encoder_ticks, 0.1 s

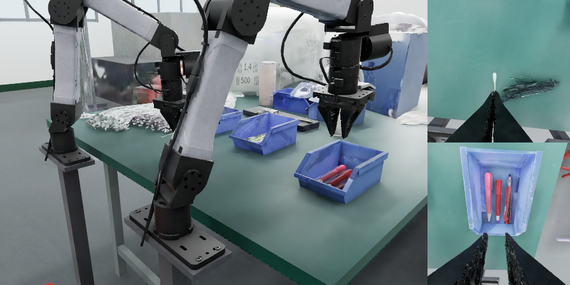R joints -13 111 100 -73 -2 -15, 381 -346 138, 10 1 -99, 2 -100 0, 28. L joints -37 98 68 -57 -3 -47, 256 82 71, 7 1 -100, 18 -98 0, 3. Camera -289 -683 357, 63 70 -33, 74 -67 0
1895,3311,3181,1219,2030,1875,28,1632,3167,2825,1400,2011,1511,3

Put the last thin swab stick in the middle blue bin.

1895,3311,3181,1219,2030,1875,29,1635,3171,2832,1387,2021,1513,0
